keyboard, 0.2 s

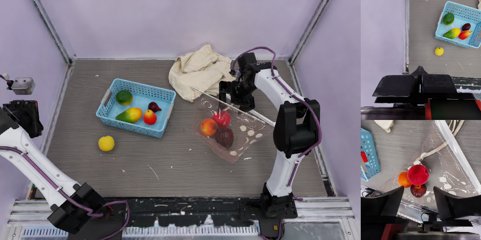R 203 832 552, -30 94 17, 95 29 8, 88. L -422 642 366, -7 73 68, 100 6 5, 0. Camera 943, 0 86 52, 100 0 0

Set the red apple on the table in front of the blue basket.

R> s1
